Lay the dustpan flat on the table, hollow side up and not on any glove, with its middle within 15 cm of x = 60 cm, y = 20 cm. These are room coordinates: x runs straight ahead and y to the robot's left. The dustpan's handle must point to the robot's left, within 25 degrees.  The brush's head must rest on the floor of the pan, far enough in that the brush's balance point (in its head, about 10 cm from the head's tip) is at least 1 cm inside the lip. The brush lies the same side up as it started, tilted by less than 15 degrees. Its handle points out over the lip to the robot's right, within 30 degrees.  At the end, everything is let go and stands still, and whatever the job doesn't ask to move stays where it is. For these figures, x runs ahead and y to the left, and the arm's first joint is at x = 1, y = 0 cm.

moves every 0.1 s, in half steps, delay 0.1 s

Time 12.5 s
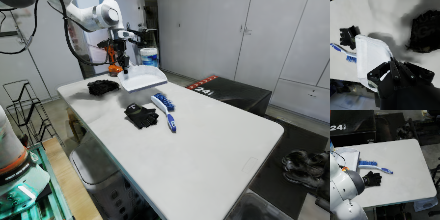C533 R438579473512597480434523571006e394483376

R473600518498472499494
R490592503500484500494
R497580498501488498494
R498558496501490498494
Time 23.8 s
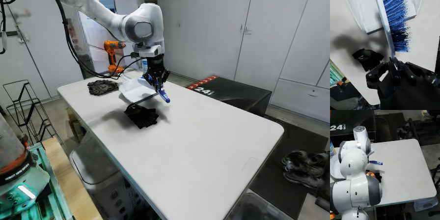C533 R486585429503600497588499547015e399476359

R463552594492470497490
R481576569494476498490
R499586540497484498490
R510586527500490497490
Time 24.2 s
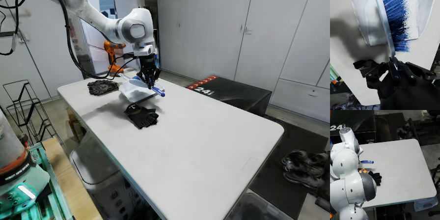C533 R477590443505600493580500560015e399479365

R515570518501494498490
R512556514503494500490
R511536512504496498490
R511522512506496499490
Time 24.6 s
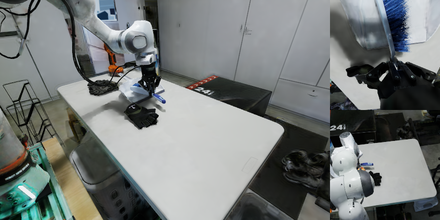C533 R478600444505599492579501561015e402482370

R509512511506496499490
R508508510506496499490
R508508510504496501490
R508508510
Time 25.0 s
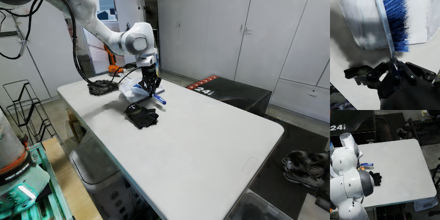C533 R478602444506600492579500561015e402483371

R504508508
R503508507
R501506506
R499502504
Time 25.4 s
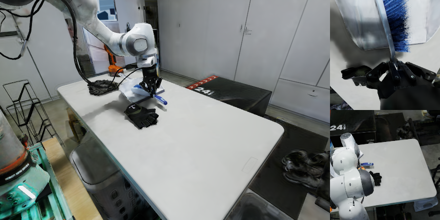C533 R479602445506600493578499562015e403483371

R499502504
R498502503
hold
hold
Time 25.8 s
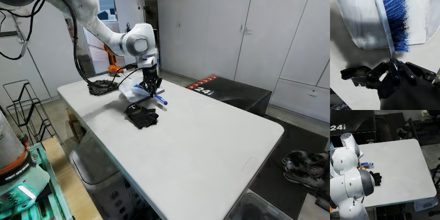C533 R479603445506600494578499563015e403483371

hold
hold
R500500500500500500537
R500498500500500500537
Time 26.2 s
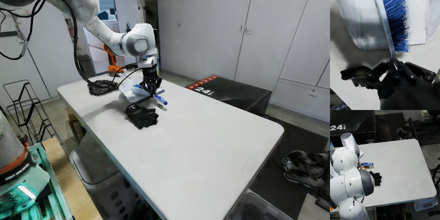C533 R479603445506600494578499562016e403483371

R500498500500500500536
R500498500500500500527
R500496500500500500519
R498494499500500500510
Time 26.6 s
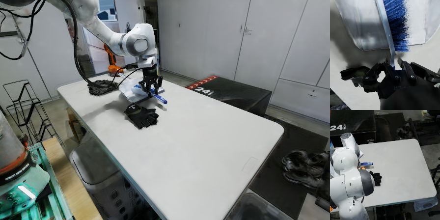C533 R479603446506600494578499562046e403483371

R498470499
R500448497
R496412495498500499535
R492384490497500500535
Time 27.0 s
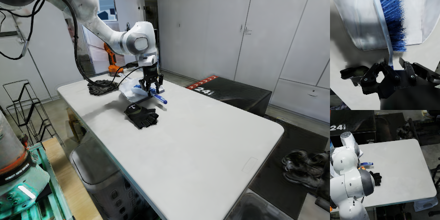C533 R480600447506600495578498562054e403483370

R490378486497500500533
R489384485497500500524
R490422483497500500516
R490458483496500499507
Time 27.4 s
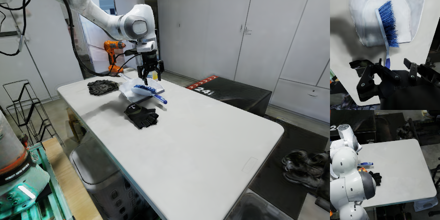C533 R480582448506600496578497562088e400479366

R490484483
R491496484494500501500
R491496484494500501500
R491496484
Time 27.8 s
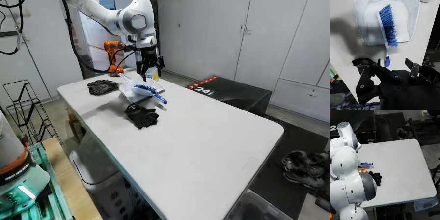C533 R480581447506600496578498562088e399479365

R495496487
R498494489
R500494490
R500494493
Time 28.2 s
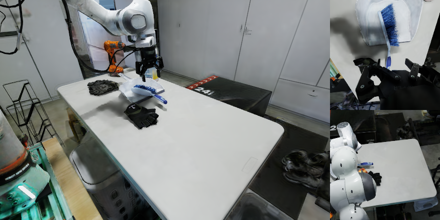C533 R479581446505600494578499562088e399478365

R499496494
hold
hold
R498502499
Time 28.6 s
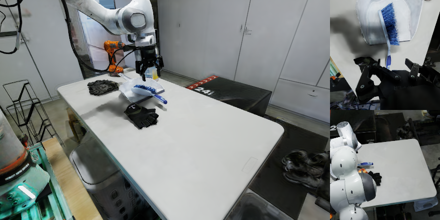C533 R479580446506600494578499563088e399478365

hold
hold
hold
hold
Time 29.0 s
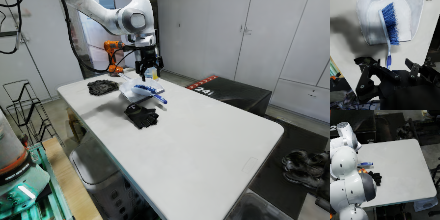C533 R479580445506600494578500563088e398478364

hold
hold
hold
hold
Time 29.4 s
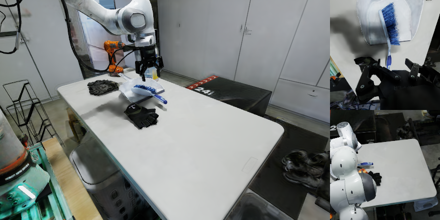C533 R479580445506600494578499563088e398478364

hold
hold
hold
hold
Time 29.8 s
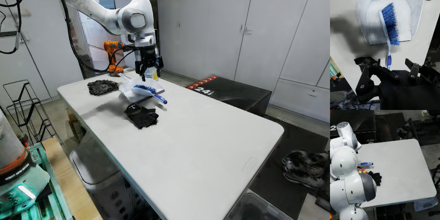C533 R479580445506600494578499562088e398478364

done
